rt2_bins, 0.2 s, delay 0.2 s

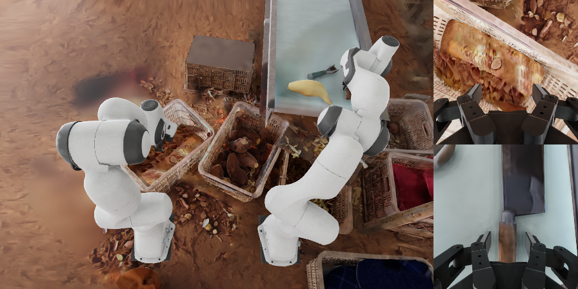R 675 -681 529, 9 -3 -100, -28 -96 0, 47. L 400 277 400, -1 0 -100, -96 27 0, 70. Camera -183 8 1537, 46 0 -89, 2 -100 1

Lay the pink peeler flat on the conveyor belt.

0 103 132 150 127 128 125 114 128 128 128 128 128 128 44
